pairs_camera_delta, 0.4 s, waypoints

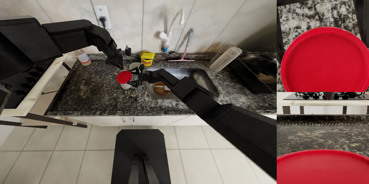R -65 -103 537, -100 0 0, 0 -86 50, 97. L -102 -147 475, 33 52 79, -18 85 -49, 0. Base. Camera 520, 0 -50 -87

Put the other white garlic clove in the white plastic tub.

R: position x=-2 y=-4 z=+2 rotation rx=+0.0 ry=-0.3 rz=+0.2 grip=-5 | L: position x=+0 y=+0 z=+0 rotation rx=+0.1 ry=+0.0 rz=+0.0 | base forward=+0 left=+0 turn_left=+0.0
